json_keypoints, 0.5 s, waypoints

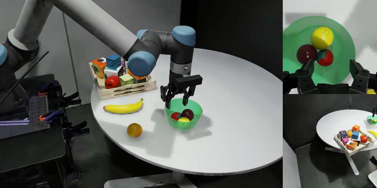R 635 -275 113, 0 0 -100, -100 2 0, 61. Camera 255 -940 699, 27 77 -58, 94 -33 0
{"arm": {"points": [635.1, -275.4, 232.9, 675.4, -276.1, 112.7, 594.0, -274.8, 113.0]}}

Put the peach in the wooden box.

{"arm": {"points": [459.7, -276.0, 222.1, 511.0, -276.9, 102.0, 407.6, -275.3, 102.3]}}
